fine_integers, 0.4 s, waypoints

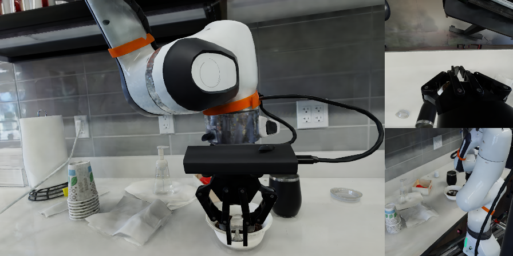R 311 -211 95, 1 0 -100, -25 97 0, 20. Camera -16 -311 322, 88 46 -10, 46 -89 -7
31127,-21149,9505,-3969,31085,-61,1956

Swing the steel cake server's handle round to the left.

30857,-14995,10879,3221,31238,-81,45
